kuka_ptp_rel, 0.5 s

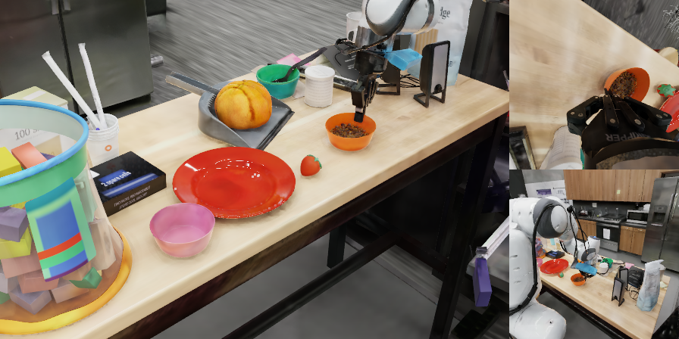R joints 2 3 6 -137 22 139 -20, 479 102 45, -5 24 -97, -18 95 24, 3. Camera -157 1220 721, 55 -63 -55, -75 -66 0

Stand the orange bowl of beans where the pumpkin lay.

PTP_REL {A1 0.02, A2 0.02, A3 0.00, A4 0.04, A5 0.06, A6 0.00, A7 -0.17}
GRIP(40.5)
